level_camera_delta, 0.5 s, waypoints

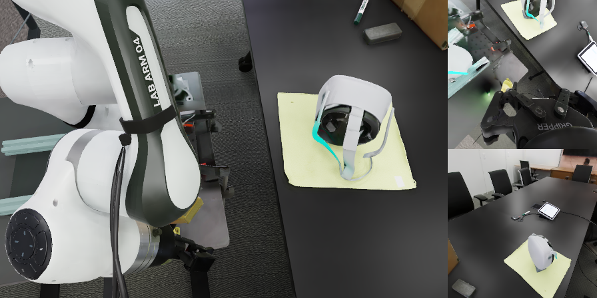R -55 669 159, 40 89 23, 80 -21 -56, 82. Camera 955, 0 89 46, 100 -1 0

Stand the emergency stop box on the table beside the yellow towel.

R435522510525518504501
